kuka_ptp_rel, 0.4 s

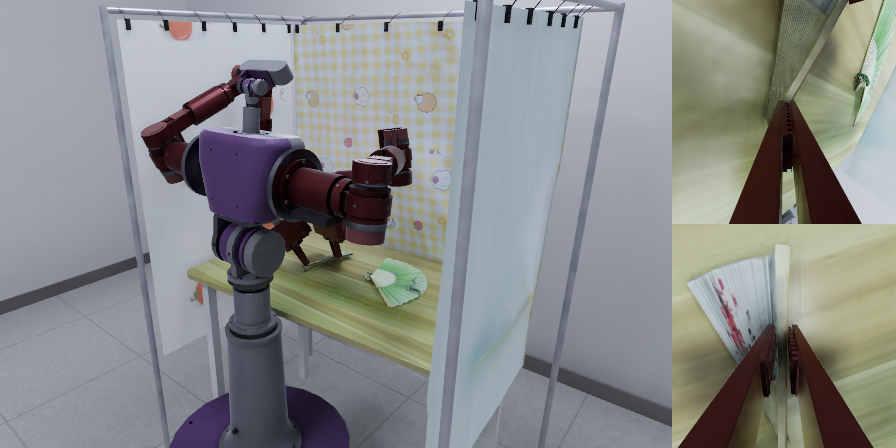R joints -2 114 -12 -64 -105 -87 -73, 443 80 33, 22 -14 -97, -28 -96 8, 9. L joints 151 -96 -88 -116 66 42 89, 320 119 34, 19 -57 -80, 28 -74 61, 0. Camera -810 -966 741, 72 60 -34, 64 -77 0

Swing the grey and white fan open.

R: PTP_REL {A1 -4.90, A2 0.89, A3 5.11, A4 2.10, A5 -8.68, A6 -1.89, A7 -13.63}
R: GRIP(4.2)
